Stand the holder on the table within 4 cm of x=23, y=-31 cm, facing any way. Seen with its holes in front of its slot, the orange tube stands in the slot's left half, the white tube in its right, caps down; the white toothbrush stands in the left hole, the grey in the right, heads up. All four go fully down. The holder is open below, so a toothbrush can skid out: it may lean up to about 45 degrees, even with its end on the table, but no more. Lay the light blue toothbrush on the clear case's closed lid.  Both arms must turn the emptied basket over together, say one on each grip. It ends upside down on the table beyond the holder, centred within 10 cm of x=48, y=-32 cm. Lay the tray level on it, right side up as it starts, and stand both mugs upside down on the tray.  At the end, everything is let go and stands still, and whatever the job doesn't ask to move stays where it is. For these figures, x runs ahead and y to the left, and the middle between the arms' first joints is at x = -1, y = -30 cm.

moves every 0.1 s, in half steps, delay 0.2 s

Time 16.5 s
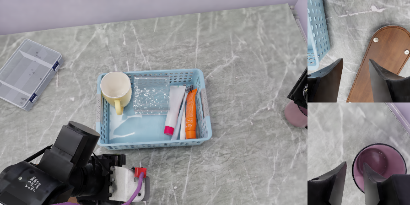C567 R601660327537568563586500449028 L475656270551585512503512401044

R409476487496466502500 L476464513505490458500
R408474491498466502500 L478466511505490460500
R400468494502462504500 L474464511507488459500
R392466497502460504500 L471462511507488459500
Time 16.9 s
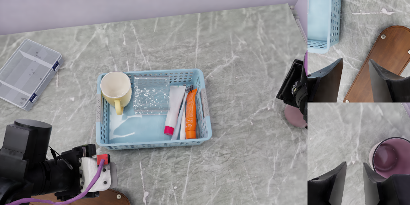C567 R589656326530569567592498461028 L468650273563575520516513402044

R392466497502458504500 L470460513509488457500
R393466499503460504500 L472460513509488459500
R391464499503458504500 L473460511507488459500
R389466499503458504500 L473458511509488459500
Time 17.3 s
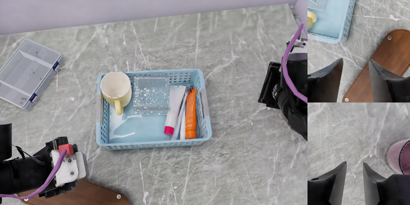C567 R573655326516569570598497480028 L460645276572562531530512405044

R391466501503458506500 L472456513509488457500
R389470501501458506500 L470456513511488457500
R389476501499458506500 L473454511511488457500
R387478500500458504500 L473456511509486457500
